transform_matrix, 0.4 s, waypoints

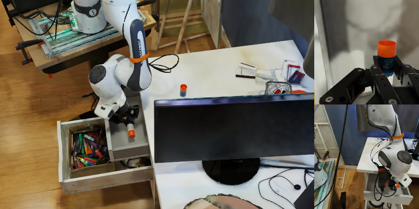R 512 -66 -77, 10 25 -96, 30 92 26, 27. Camera 1294 -366 1205, -51 28 -81, 48 88 0
matrix: -0.948 0.304 0.097 0.512 0.319 0.915 0.246 -0.066 -0.014 0.265 -0.964 -0.077; gripper: 0.027

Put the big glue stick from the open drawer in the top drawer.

matrix: -0.944 0.312 0.104 0.526 0.329 0.909 0.256 -0.058 -0.015 0.276 -0.961 -0.127; gripper: 0.001
